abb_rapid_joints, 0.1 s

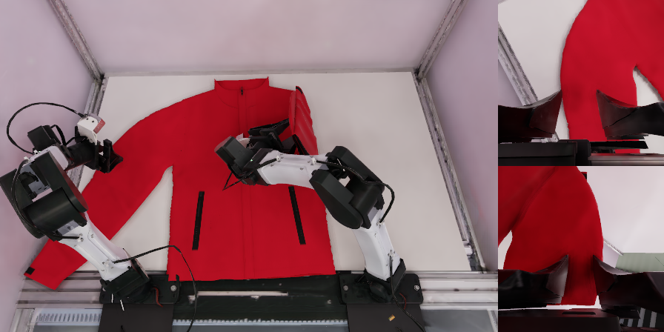R joints 52 121 80 -17 80 -69, 387 -89 170, 84 -53 -14, 41 44 80, 44. L joints 35 105 61 -16 49 51, 383 444 67, 71 -43 -55, -50 -86 2, 67. Camera -170 -1 954, 49 3 -87, 0 -100 -3
T_ROB_R: MoveAbsJ [51.8,120.9,80.1,-16.7,80.2,-68.9], vmax, fine, tool0;
T_ROB_R: g_MoveTo 44.3;
T_ROB_L: MoveAbsJ [35.2,104.6,60.5,-16.2,49.3,51.5], vmax, fine, tool0;
T_ROB_L: g_MoveTo 67.4;

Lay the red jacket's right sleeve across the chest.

T_ROB_R: MoveAbsJ [51.6,121.4,80.6,-19.5,81.2,-67.1], vmax, fine, tool0;
T_ROB_R: g_MoveTo 0.0;
T_ROB_L: g_MoveTo 67.8;
